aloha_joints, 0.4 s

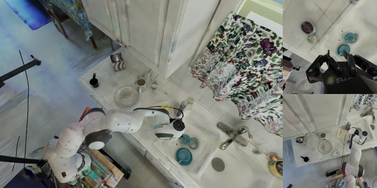R joints -14 42 -30 -92 23 131 92, 549 -447 277, 1 -7 -100, 60 -80 6, 57. Camera 240 -392 1438, 36 28 -89, 61 -79 0
[-0.239, 0.726, -0.524, -1.598, 0.408, 2.281, 1.613, 0.65]

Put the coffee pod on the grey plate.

[-0.113, 0.569, -0.546, -1.778, 0.363, 2.283, 1.647, 0.73]
